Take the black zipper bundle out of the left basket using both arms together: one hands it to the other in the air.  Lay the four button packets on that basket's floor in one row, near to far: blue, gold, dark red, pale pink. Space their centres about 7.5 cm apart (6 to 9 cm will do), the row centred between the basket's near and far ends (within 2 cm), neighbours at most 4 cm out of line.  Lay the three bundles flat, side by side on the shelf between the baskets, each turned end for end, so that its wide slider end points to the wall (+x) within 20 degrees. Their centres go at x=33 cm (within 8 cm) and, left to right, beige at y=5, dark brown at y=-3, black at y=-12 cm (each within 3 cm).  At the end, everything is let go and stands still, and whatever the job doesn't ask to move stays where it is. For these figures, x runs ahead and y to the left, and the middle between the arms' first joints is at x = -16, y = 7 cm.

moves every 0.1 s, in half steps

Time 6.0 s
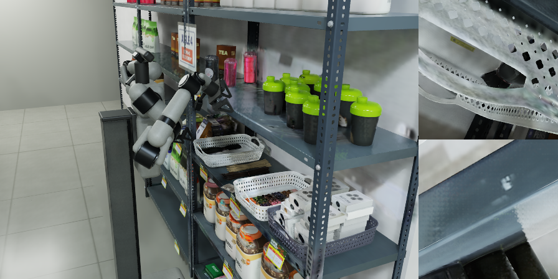C520 R524601629572562531497459591089e448627563 L475676725573563525441541570089e400588760

R500502496502500501500e496504500
R497506481507502503500e484516507
R492514460516504508500e467534513
R485522440523506511500e451548521
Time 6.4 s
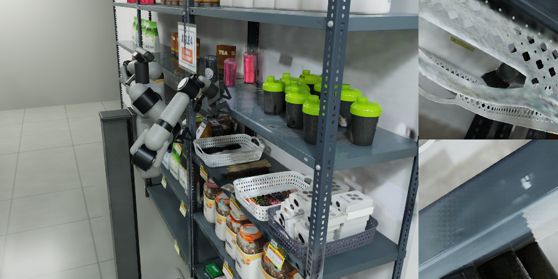C520 R522602625571562534499453588089e443632565 L475676725573563525441541570089e400588760

R479526423530510512500e439558534
R471534415536510512500e432566546
R462538410541512510500e427570559
R453542411545514507500e427570572
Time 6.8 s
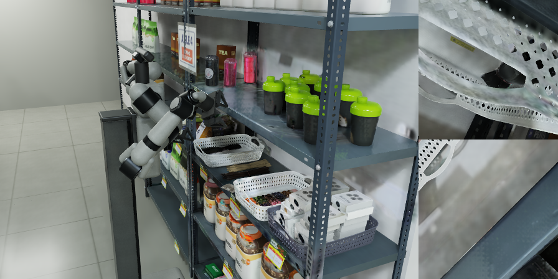C520 R516609608569557544509432573089e430644575 L475676725573563525441541570089e400588760

R448544415545514500500e430566584
R443546422545516496500e436558591
R439546431543518493500e445550597
R439546442539516489500e454542596
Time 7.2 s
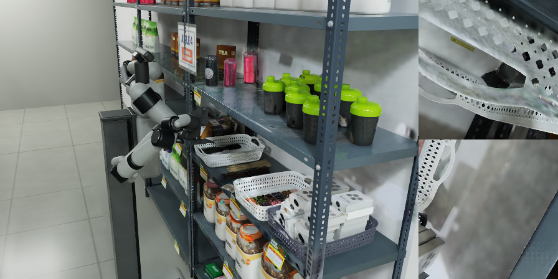C520 R506617595574543551513415551089e419655590 L475676725573563525441541570089e400588760

R442542451535516488500e466532587
R450536463528516489500e474524576
R463528475521514491500e484516558
R477516487513508494500e492510536
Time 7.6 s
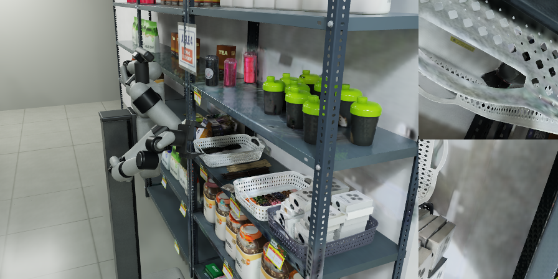C520 R496624587583527549511406532089e413660606 L475676725573563525441541570089e400588760

R490506494506502496500e497504514
R496502499
hold
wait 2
R504502501e500500500
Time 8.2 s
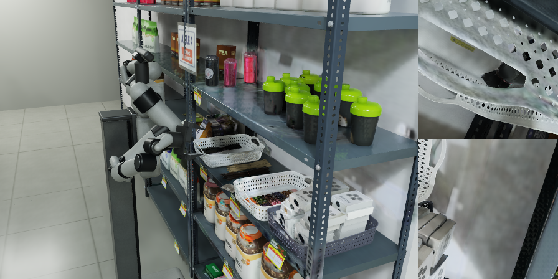C520 R495625586583525549511405530089e413660607 L475676725573563525441541570089e400588760

R513508501506498502500e505504498
R525514501510496506500e515506495
R540522503515496510500e523510490
R556530505516494513500e533512487
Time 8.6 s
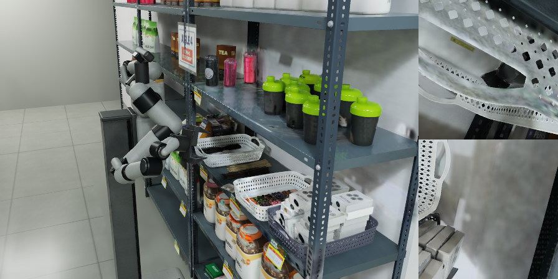C520 R501629587580526554515404524089e416662606 L475676725573563525441541570089e400588760

R568534512519492516500e541514484
R581536519522490520500e548516482
R590540529522488521500e554516483
R598544541521486523500e560514483
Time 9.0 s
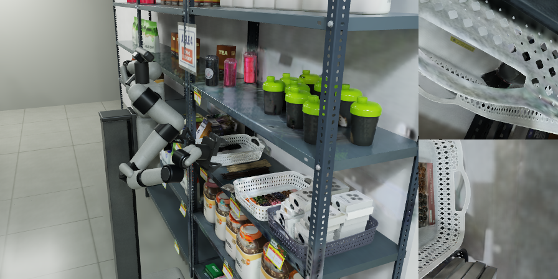C520 R518639592571530564530405511089e425665603 L475676725573563525441541570089e400588760

R604546552520486525500e565512483
R608546564519486529500e569510482
R607544579514484531500e573506484
R604544590508484533500e578502483
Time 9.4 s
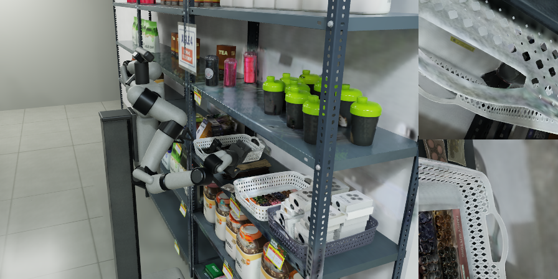C520 R536650604557536574548412505089e437667600 L475676725573563525441541570089e400588760

R600544600504484534500e579498484
R593544608498484533500e581494487
R583544612491486533500e582490489
R572542612484490530500e579484490
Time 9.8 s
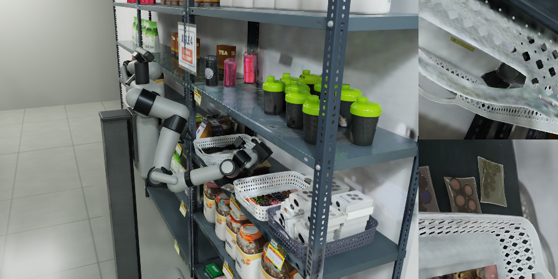C520 R556663630534552578571431516089e455665597 L475676725573563525441541570089e400588760

R561544608478492528500e577480490
R549544599473492524500e575476491
R541542587470496521500e572472492
R535540576466500517500e568468492
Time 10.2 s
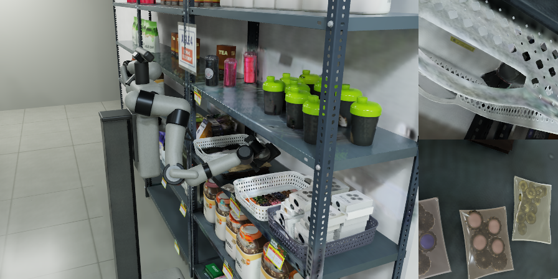C520 R564675651518572567581451532089e469661595 L475676725573563525441541570089e400588760

R529538563463500511500e563466493
R524532548464502505500e559464493
R523530535461506500500e552464495
R518526524463506496500e547464495
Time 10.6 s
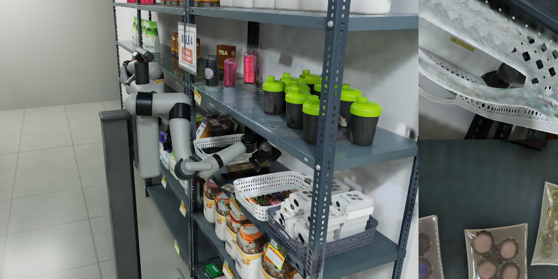C520 R566684661513589544584466543089e480654594 L475676725573563525441541570089e400588760

R518520514467506491500e541464495
R521514502468508489500e537464493
R519510497470508488500e532466495
R518502492474506485500e527468496
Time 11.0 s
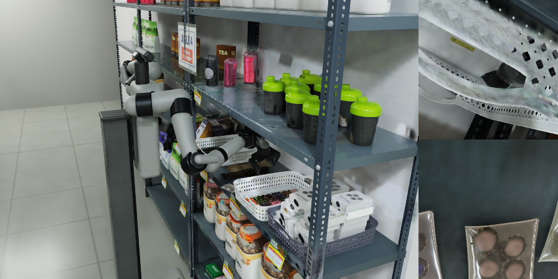C520 R568689662520595522584472547089e487648593 L475676725573563525441541570089e400588760

R517500490478506485500e524472494
R517498490482506486500e519476497
R516494491485504488500e516480498
R514492492489504489500e512484498
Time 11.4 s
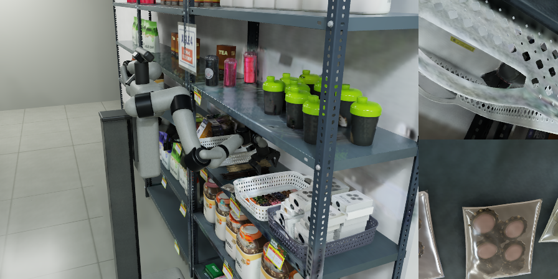C520 R569690661526596511583472549089e490644593 L475676725573563525441541570089e400588760

R510494495494502493500e507490498
R508494497e504494500
R507494498
R506496500
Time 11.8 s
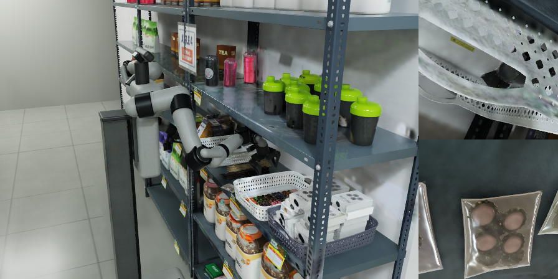C520 R570689660528596508583472549089e490643592 L475676725573563525441541570089e400588760

R506496500
R506496502
R504496501
hold
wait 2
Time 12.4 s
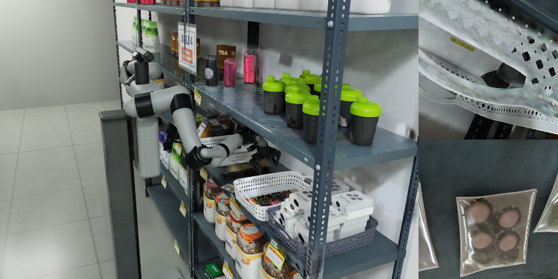C520 R570689660529596508582471549089e491642592 L475676725573563525441541570089e400588760

R519506512500502504481
R536512523499502508481
R543510534498500510473
R540504540500498511483
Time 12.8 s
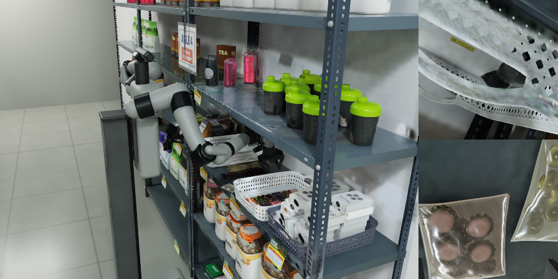C520 R577692663525597506585475547060e495642599 L475676725573563525441541570089e400588760

R539506537499498513473e543470555
R537508536499498513483e544464558
R543504538499498508473
R542502540501498509483
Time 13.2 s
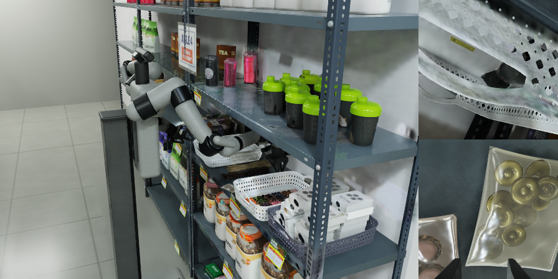C520 R586696668515599503587485547018e504636613 L475676725573563525441541570089e400588760

R533506537502496507485
R528508528502498505495
R513514520
R503516514
